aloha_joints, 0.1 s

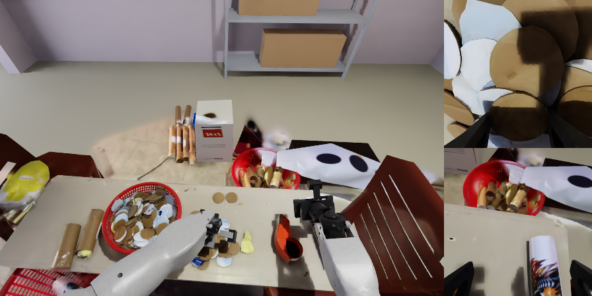R joints 7 -8 1 98 1 -41 1, 587 -271 140, 77 -5 -63, 4 -99 13, 89. L joints 21 30 -56 -87 -53 35 68, 495 111 30, 18 6 -98, -97 19 -17, 52. Torso joints -485. Base. Camera 158 60 880, 69 0 -73, 0 -100 1
[0.370, 0.528, -0.982, -1.515, -0.920, 0.616, 1.181, 0.58, 0.118, -0.136, 0.011, 1.713, 0.013, -0.711, 0.020, 0.99, -0.485, 0.000, 0.000, 0.000]

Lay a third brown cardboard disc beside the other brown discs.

[0.370, 0.529, -0.982, -1.526, -0.921, 0.620, 1.193, 0.51, 0.118, -0.136, 0.011, 1.713, 0.013, -0.711, 0.020, 0.99, -0.485, 0.000, 0.000, 0.000]
